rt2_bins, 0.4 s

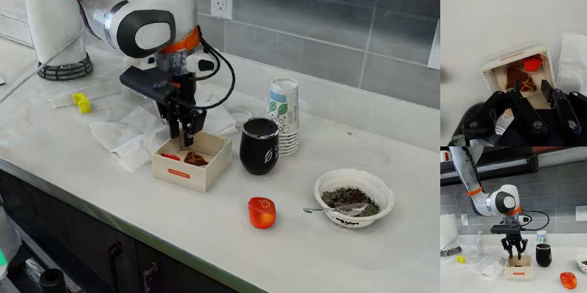R 434 -73 94, 1 -1 -100, -2 100 -1, 38. Camera -157 -792 687, 58 59 -55, 72 -70 1

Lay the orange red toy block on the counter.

0 122 131 106 128 128 128 138
